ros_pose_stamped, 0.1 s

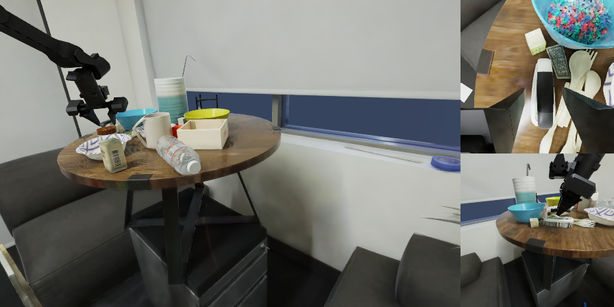R 457 232 60, 32 30 -90, 68 -74 0, 49. Camera 76 -619 230, 74 56 -36, 59 -81 -5
pose: {position: {x: 0.4574, y: 0.2318, z: 0.0596}, orientation: {x: -0.908, y: -0.354, z: -0.207, w: 0.082}}
gripper: {position: 0.0491}

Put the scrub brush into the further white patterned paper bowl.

pose: {position: {x: 0.4572, y: 0.2316, z: 0.0598}, orientation: {x: -0.908, y: -0.353, z: -0.208, w: 0.082}}
gripper: {position: 0.0473}
